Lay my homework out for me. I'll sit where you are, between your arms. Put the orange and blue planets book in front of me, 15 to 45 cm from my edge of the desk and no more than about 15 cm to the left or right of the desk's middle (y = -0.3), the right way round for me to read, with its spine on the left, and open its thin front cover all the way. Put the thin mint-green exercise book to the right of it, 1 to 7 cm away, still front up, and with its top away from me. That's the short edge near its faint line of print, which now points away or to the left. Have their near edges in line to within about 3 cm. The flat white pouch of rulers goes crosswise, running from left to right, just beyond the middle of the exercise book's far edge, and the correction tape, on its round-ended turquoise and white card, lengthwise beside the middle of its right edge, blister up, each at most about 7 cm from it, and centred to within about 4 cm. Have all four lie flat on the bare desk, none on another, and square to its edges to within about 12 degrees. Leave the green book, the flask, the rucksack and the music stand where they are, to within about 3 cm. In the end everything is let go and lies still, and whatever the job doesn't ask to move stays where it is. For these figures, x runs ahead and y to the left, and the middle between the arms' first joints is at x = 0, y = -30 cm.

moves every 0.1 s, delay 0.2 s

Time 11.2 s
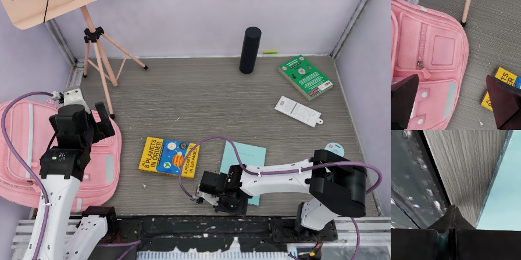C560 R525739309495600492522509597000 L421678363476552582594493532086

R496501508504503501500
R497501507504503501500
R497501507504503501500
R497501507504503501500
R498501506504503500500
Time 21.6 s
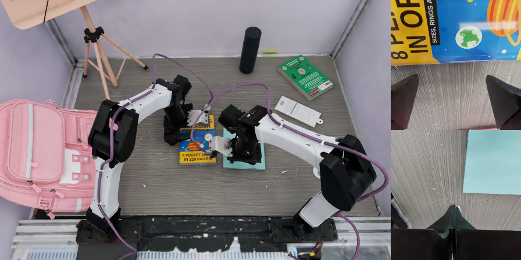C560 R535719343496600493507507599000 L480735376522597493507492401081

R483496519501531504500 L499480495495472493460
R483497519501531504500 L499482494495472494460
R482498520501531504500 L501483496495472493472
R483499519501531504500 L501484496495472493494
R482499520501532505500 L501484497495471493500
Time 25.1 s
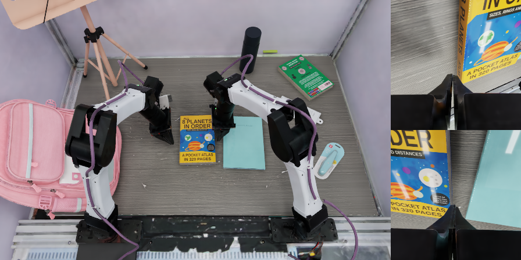C560 R515729377482598501598518499000 L479729375542591499591458505000

R502503497 L499502500
R502501498 L499502500
R502501498 L499502500
R501501498 L499502500
R501501498 L500502500
R501501498 L500502500
R501501498 L500502500
L500502500
R505500503 L503502504
R508500507 L507502507499499501500
R509509508 L507511508
R507517508 L508520507
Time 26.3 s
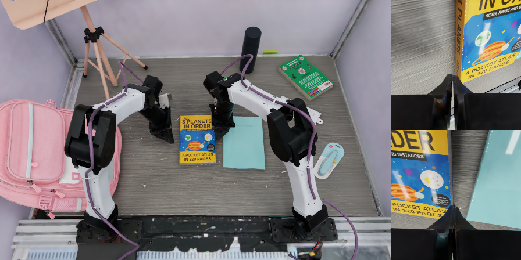C560 R515730377482598500598518499000 L479728376542591500590458505000

R502521506 L506526503
R498524503502497501500 L507527502
R494520503502497501500 L509523499
R490514504503498501500 L512520496
R486508504503498502500 L513516494
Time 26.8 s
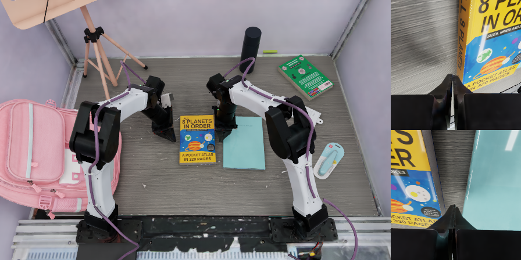C560 R518736378484599498599516496000 L480733379543590501590457505000

R483503504503498502500 L512512495
R481501503503498502500 L507511495498499502500
R479499503503498502500 L503509496498499502500
R483490504503499502500 L502509496498499502500
R487483505503500502500 L502509496498499502500
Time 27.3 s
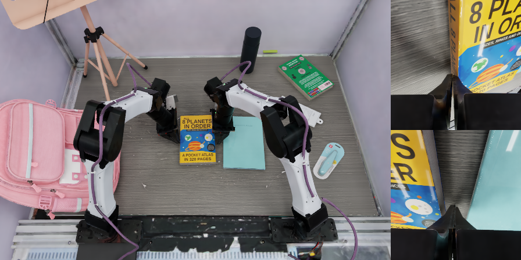C560 R516739378484599498599516498000 L484735379543590501590457505000

R490475505 L502509496
R489471504 L502509496
R486466504503500502500 L502508496
R483462502503500502500 L502507496
R477457501503500506500 L495502497
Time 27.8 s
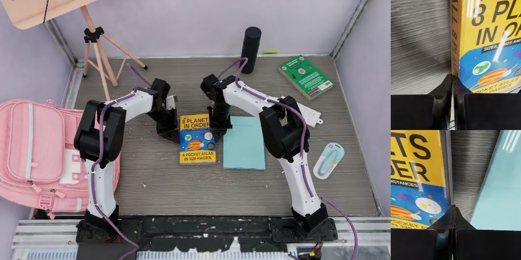C560 R514735379484599498599516498000 L484736379543591501590458506000

R472455500502500510500 L487498498
R463453499502500517500 L475484498500500496500
R454449498501500523500 L464470498500500494500
R449453495501500524500 L465454500501501491500
R448456495501500523500 L472439499502502489500
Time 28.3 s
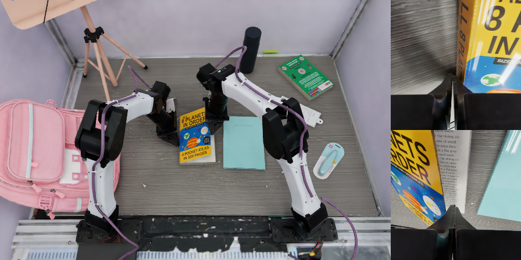C560 R508723380479598499598521498000 L482739377542591499591459508000

R451461495501500521500 L483436496503504488500
R447466497502500521500 L489436496502504487500
R443471499502500522500 L489438496502504487500
R447477500502500519500 L488445496501503489500
R444485501502499519500 L489454496501502491500
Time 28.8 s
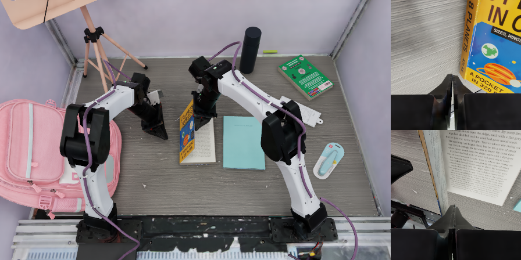C560 R494713379459591499591541497000 L473725379550587500586450509000

R443491501501499519500 L492462494502503493500
R448493502501499518500 L494468494502503494500
R473490503502499515500 L487477496503502498500
R498484505503500512500 L479483499503502502500
R520483510505498509540 L473491500504501507500
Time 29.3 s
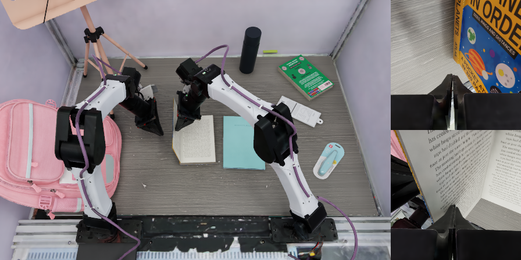C560 R478712378446584498584554496000 L470718378555584498583445509000

R533479514508497507540 L468497500504502510500
R529470518511496508540 L471499500504502511500
R527470522515493507540 L472502498503502511500
R526475523517489505540 L473506496502501511500
R530483524518487503532 L473510496501501512500
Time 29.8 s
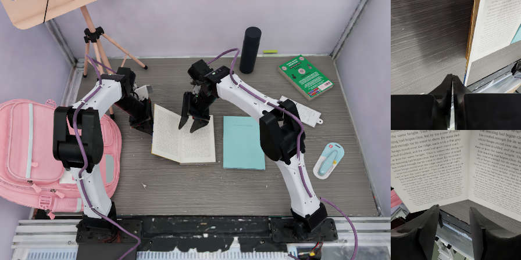C560 R488716381445584498584555494047 L464719379549587499587451508000

R524485519515489502510 L476508496501501510500
R528487520515489501500 L478510499501501510500
R531488520515488499500 L479513499501501510500
R536489521516487498500 L478518499501501512500
R531488518514489498500 L481516498500501510500
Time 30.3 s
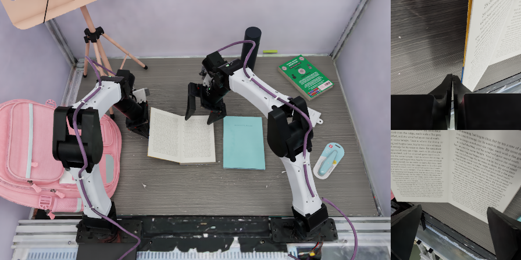C560 R497715389445584502583555508085 L459724378540592499592461507000

R533489519514489497500 L479511499500501511500
R534489519514488497500 L477505499500502512500
R538490521515487496500 L474501499500502514500
R531489519513489497500 L477499498500502512500
R534489519514489497500 L480488498499502512500
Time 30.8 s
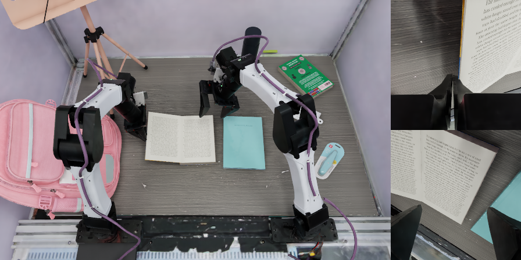C560 R510717394449586504584549521085 L454729378529596500595471507000

R534489519514487496500 L483477497499502512500
R539490520514486495500 L484466497498502512500
R532489517512489496500 L486468498499501510500
R535489518512488496500 L488470495498501509540
R536490517512487495500 L488473492498500508540
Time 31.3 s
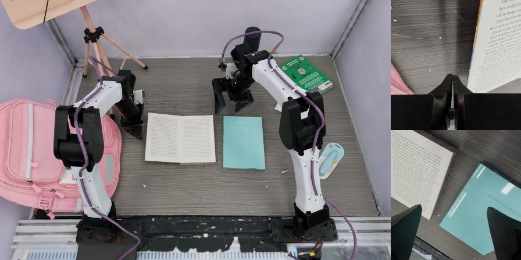C560 R523718400454588506584542534085 L450727379518598501598482506000

R540491518513485495500 L488471492498500508540
R533491516511488496500 L490473495500500506540
R535491515511488495500 L490477495500500505540
R537492514511486494500 L491480495500500503532
R541492515511485494500 L492481496501500503510
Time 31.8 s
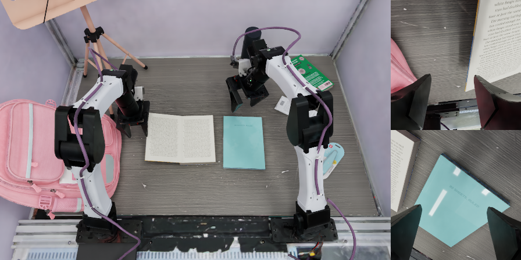C560 R537719404458590508582534545085 L449723379512599499599488506065

R534492514510488495500 L493481497
R537492513509487495500 L493481498
R538492512509486494500 L494483498
R543493511509484493500 L496486499
R535494510508487494500 L497493498
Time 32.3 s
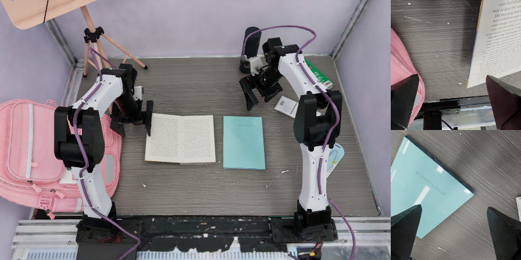C560 R550719406463592509578526556085 L448721378510600498599491506085

R538495509507487494500
R538495508506485494500 L499503499
R543495507506484493500 L500504500
R536496507506487494500 L500504500
R538500505505486494500 L500504500
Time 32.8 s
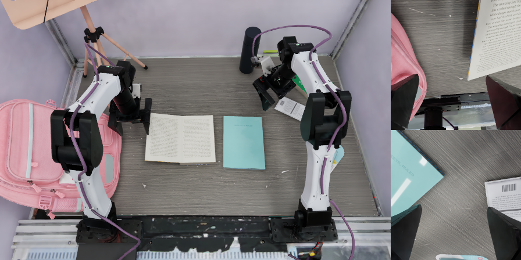C560 R564719407468594509572518567085 L447718377509600500599491505085

R538502504504485494500 L500503501
R542504503504483494500 L500503501
R535504502503487495500 L500503501
R530511504503489495500 L500503501
R521517505502490496500 L500503500
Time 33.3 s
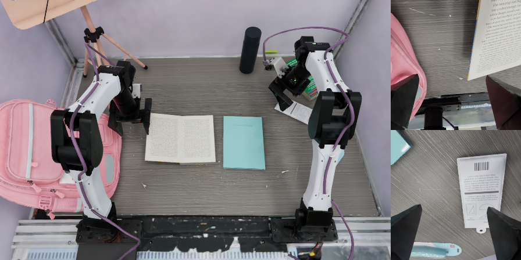C560 R579720407473596509564511576085 L447718377509600500599491505085

R517523505502491497500 L500503500
R515526505501493498500 L500503500
R516523505502495498500 L500503500
R513514507503496499500 L500503500
R509511507504496499500 L500503500
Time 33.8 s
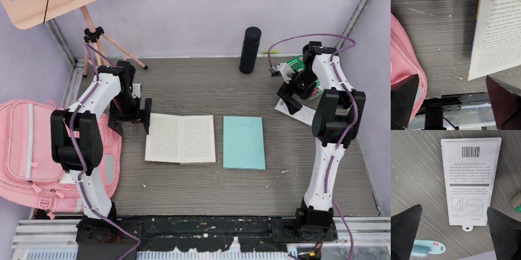C560 R586726407476597506558509581085 L447718377509600500600491505085

R506510506503496499500 L500503500
R504511505503497499500 L500503499
R505512504502497499500 L500502499
R506512504502498499500
R506512504502498499500
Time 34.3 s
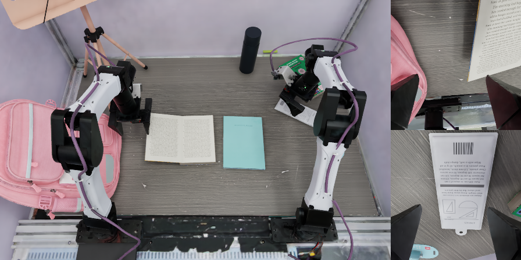C560 R589730408476597507556508582085 L447718378509600500600491505085

R505510504
R504507503
R503504503
R502503503
R502503502
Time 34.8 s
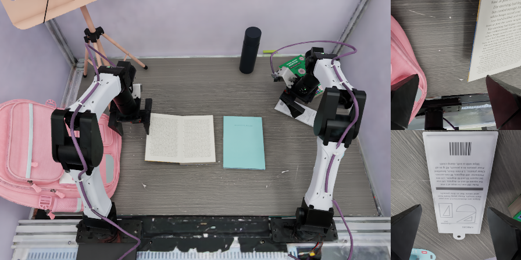C560 R590733408477597507556507583085 L447718378509600500600491505085

R502503502
R502503502
R502501502
hold
hold
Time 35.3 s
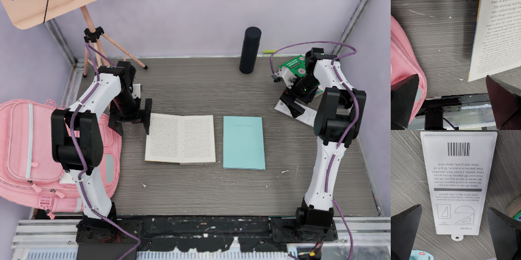C560 R590733409477597508555506583085 L447718378509600500600491505085

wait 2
R500505500
R500509502500501501500
R500511501
R500512501
R499510501
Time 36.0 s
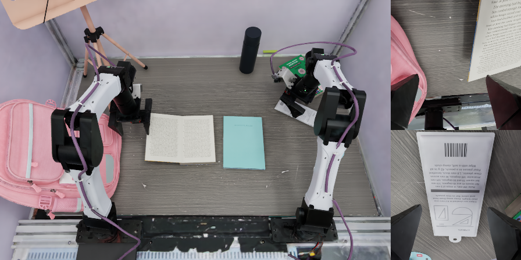C560 R590735409477597508554506584085 L447718378509600500600491505085

R499508502
R499506502
R499505501
R499503501
R499503501
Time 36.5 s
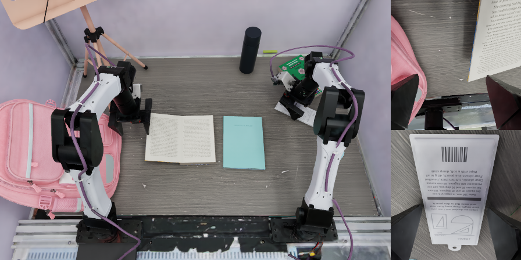C560 R591738409477597508555506584085 L447718378509600500600491505085

R499502500
R498501500
R498501500500501501492
R498500500500501501492
R498500499499501501484
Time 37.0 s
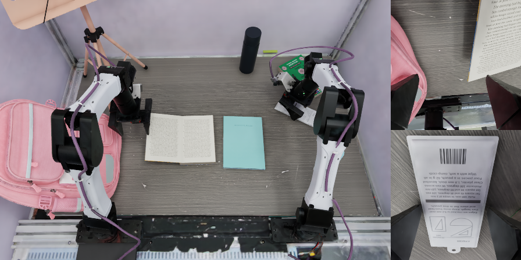C560 R591739409477597509555505584084 L447718378509600500600491505085

R498500499499500501484
R498500499499500501484
R498500499499500501488
R498500499499500501492
R498500499499500501492
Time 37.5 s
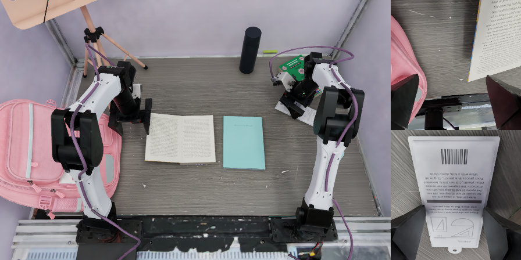C560 R591739410477597509555505584072 L447718378509600500600491505085

R499495499500500501492
R499490500
R499482500
R499473500
R499468502
R500465504
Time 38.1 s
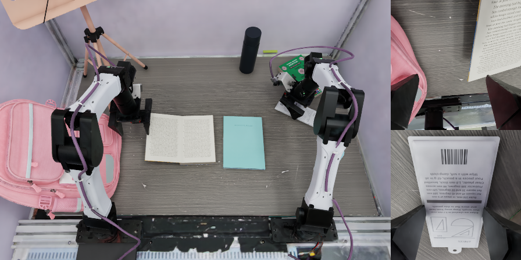C560 R591738409477597508555507584072 L447718378509600500600491505085

R500471502
R500476502
R500482502
R500483503503500499490
R500483505504500499490
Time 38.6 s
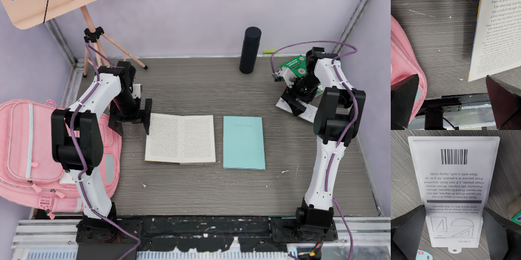C560 R590733409476597506555508583072 L447718378509600500600491505085

R501483506504500499490
R501484506504501499490
R500485505504501499490
R500488503503500499490
R500490502
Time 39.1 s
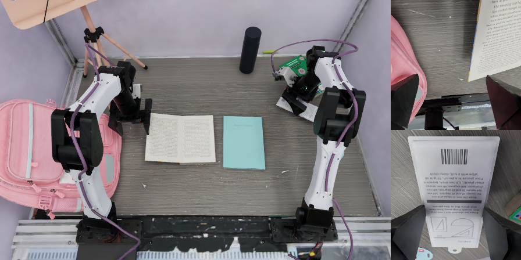C560 R591732409476597506555508583072 L447718378509600500600491505085

R500492501
R500495501
hold
R500502499
R500503499
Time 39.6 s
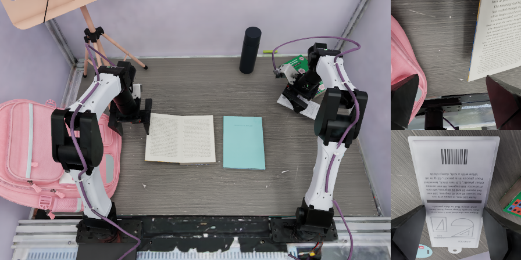C560 R591729410477597509555505583072 L447718378509600500600491505085

R501503499
R501503499
R501503499
R500503499
R500503499
R501503499
R501503499
R489502504499497500490
R476502510500493500490
R464501515500489500490
R454504517500486501490
R454510514498486501490
R456514509496487501490
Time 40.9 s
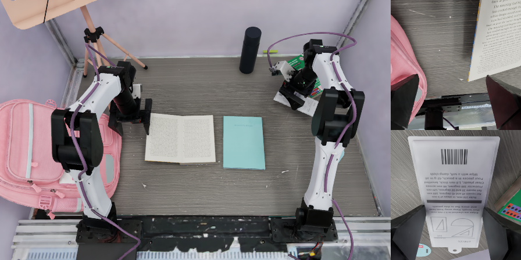C560 R585725412477597511551503586072 L447718378509600500600491505085

R458514507496487501490
R460513506497487500490
R456512505498486500490
R454512503498485500490
R456512503498486500490
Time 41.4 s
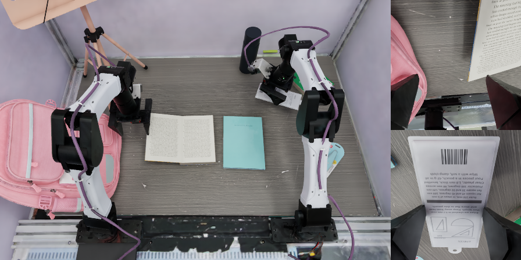C560 R568725417476597507536502593072 L447718378509600500600491505085

R456513501497486500490
R456514499497486500490
R458515497497487500490
R457518493496486500490
R456520492496486500490
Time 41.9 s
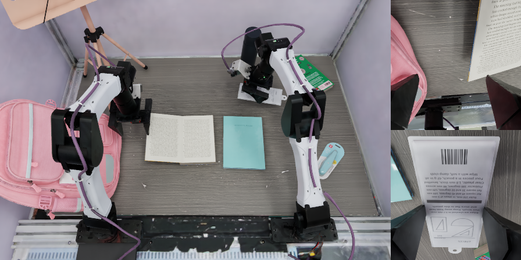C560 R550725418475597505521501598072 L447718378509600500600491505085

R463520493497488500490
R473526493496491500490
R482531494495493499490
R491533497495495499490
R495535499495497499490
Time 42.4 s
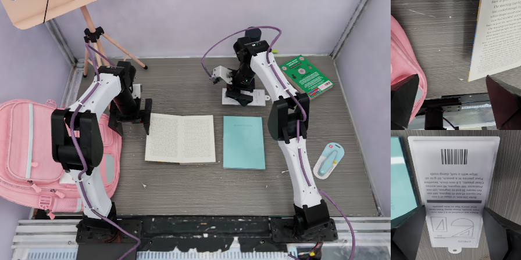C560 R535727415475597500507502600072 L447718378509600500600491505085

R498530499496498500490
R498523501498498500490
R498520502
R498520501
R499520500
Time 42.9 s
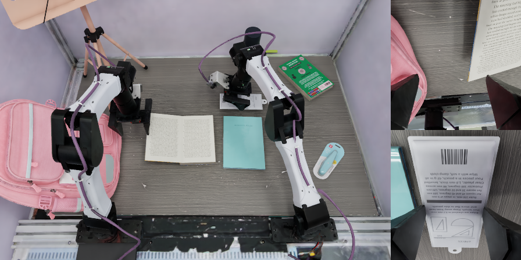C560 R534733415476597497505505600072 L447718378509600500600491505085

R499518500
R499516501498498501514
R499514501499498501514
R499514501499498501512
R498514500
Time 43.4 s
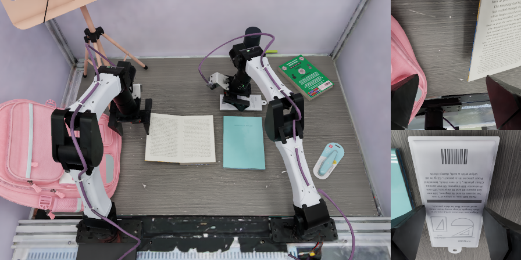C560 R534735415476597496505505600078 L447718378509600500600491505085

R498513499
R498510498
R498507497
R499488498500500501500
R499469499502500502500
